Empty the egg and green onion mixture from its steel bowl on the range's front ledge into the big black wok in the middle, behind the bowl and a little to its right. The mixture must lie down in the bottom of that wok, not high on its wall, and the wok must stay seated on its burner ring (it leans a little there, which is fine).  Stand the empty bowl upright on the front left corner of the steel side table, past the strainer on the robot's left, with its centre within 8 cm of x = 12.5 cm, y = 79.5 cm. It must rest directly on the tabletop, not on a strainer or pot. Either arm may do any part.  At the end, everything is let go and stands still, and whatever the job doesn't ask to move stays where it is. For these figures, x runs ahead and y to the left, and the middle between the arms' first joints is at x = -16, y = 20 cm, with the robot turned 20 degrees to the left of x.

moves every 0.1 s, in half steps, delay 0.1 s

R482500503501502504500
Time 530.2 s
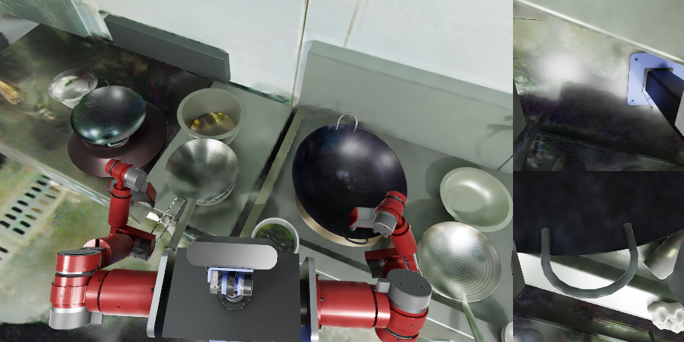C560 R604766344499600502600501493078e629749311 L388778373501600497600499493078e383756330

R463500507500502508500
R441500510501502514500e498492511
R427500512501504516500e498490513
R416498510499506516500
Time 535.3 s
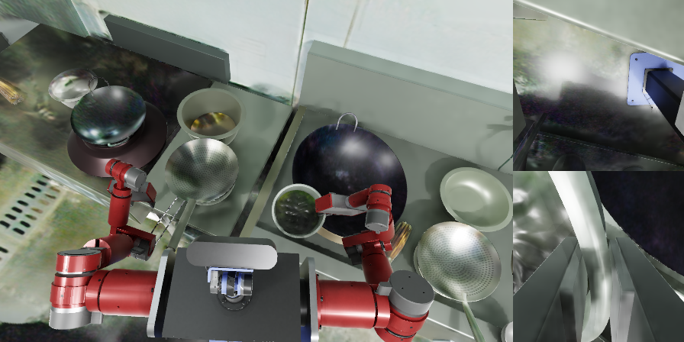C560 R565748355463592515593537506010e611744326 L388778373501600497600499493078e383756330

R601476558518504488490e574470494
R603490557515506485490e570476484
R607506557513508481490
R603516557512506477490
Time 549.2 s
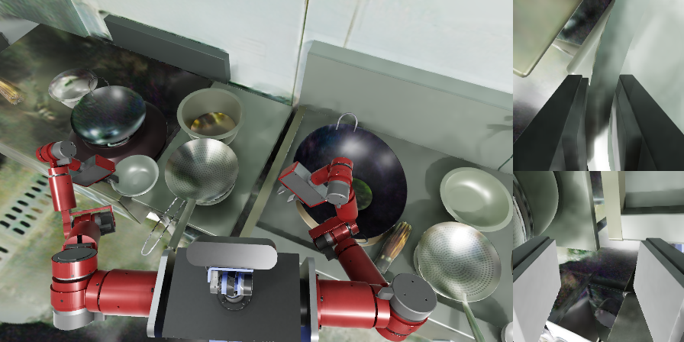C560 R528735363454588509575544451039e577733335 L359773395541590512587457525010e353739332

L528568488500494500491
L518554488500494498491
L509536492
L503522493498496500491e515512495
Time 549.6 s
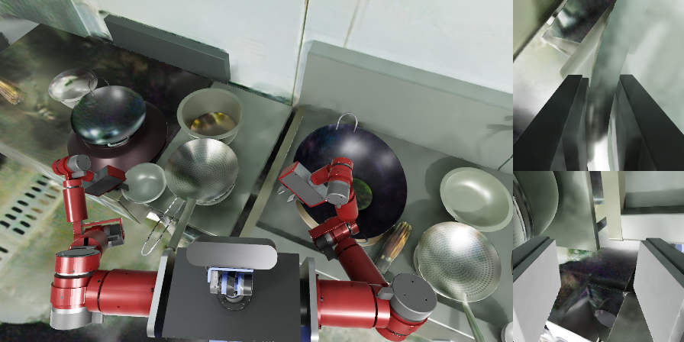C560 R528735363454588509575544451039e577733335 L364786393541590514585457530010e358748327

L501514496e514510497
L504512499
L500508498
hold
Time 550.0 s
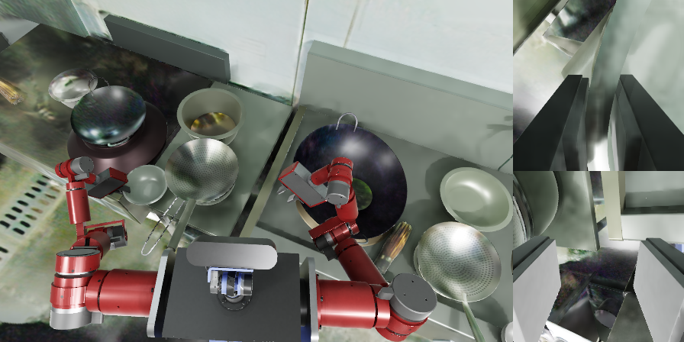C560 R528735363454588509575544451039e577733335 L364789393540590514585457532010e360750326

hold
hold
L500500500500500500526
L500500500500500500526
L500500500500500500514
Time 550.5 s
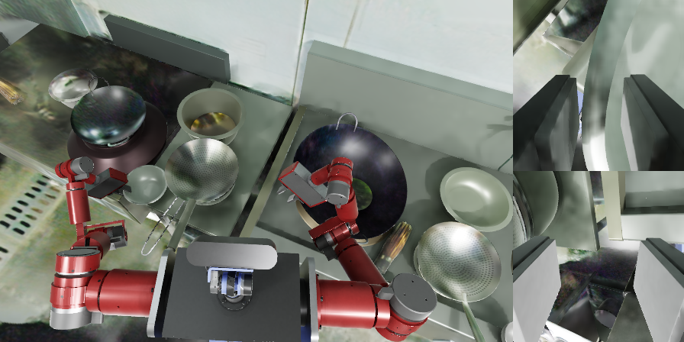C560 R528735363454588509575544451039e577733335 L364789393540590514585457532029e360750326

hold
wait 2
L493484497
L487468494
L483452497500498500511
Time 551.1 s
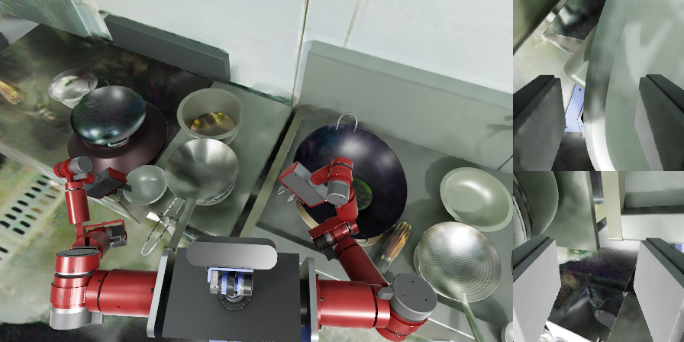C560 R528735363454588509575544451039e577733335 L363787392540590514585457532036e359749326

L483442497500498500511
L488440500502500500522
L494442501502500500520
L496452503502500502517
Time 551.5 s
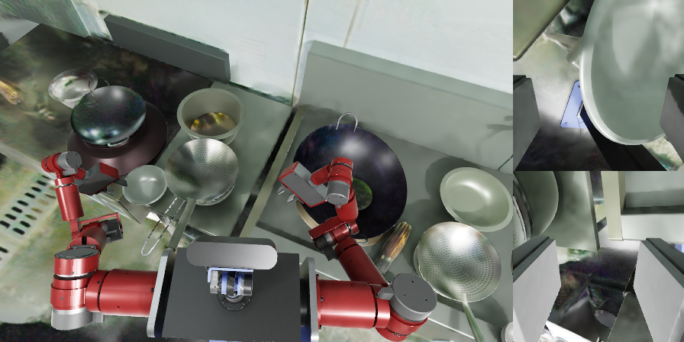C560 R528735363454588509575544451039e577733335 L360775391541590513585457532064e357745329

L496462503502500502512
L498480500
L498494502
hold
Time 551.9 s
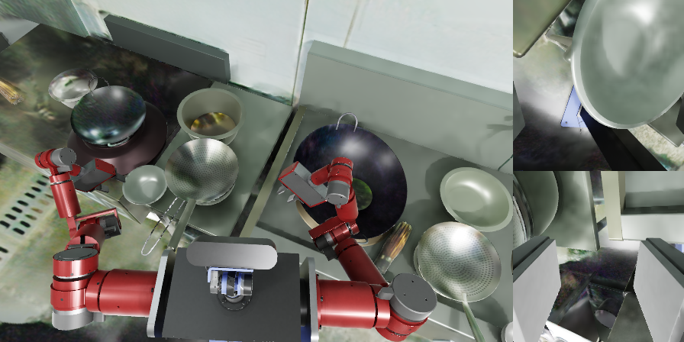C560 R528735363454588509575544451039e577733335 L360769391540590514585457531079e356742331

hold
hold
hold
hold
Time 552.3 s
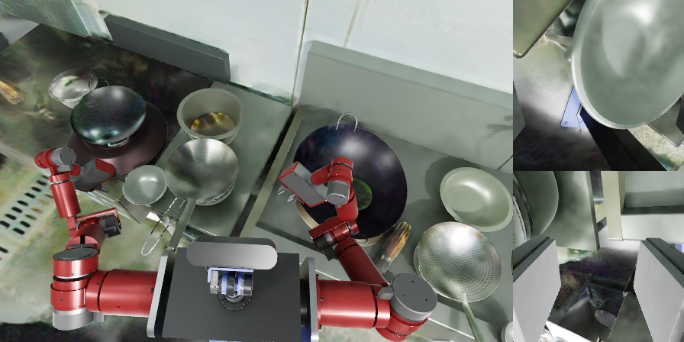C560 R528735363454588509575544451039e577733335 L360769391540590514585457531079e356742331

hold
hold
hold
hold
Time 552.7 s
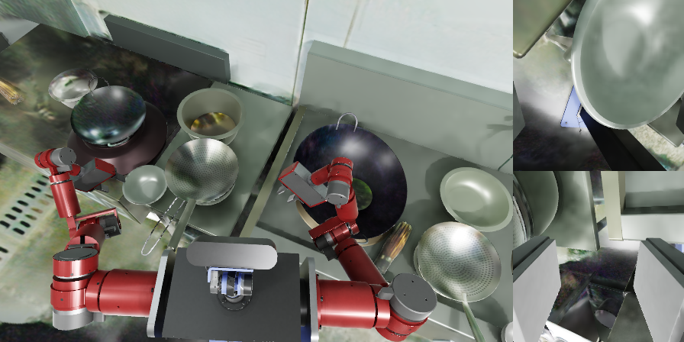C560 R528735363454588509575544451039e577733335 L360769391540590514585457532079e356742331

hold
hold
hold
hold
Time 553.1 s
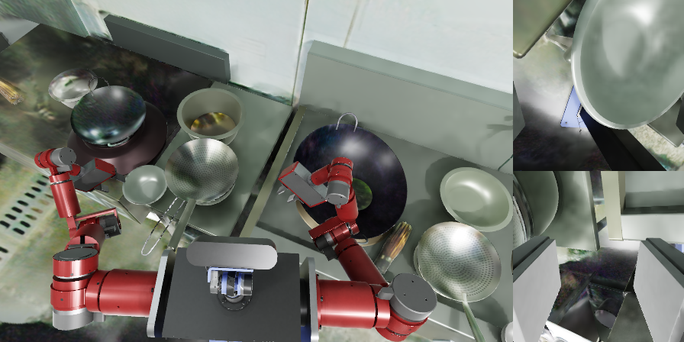C560 R528735363454588509575544451039e577733335 L360769391540590514585457532079e356742331

done
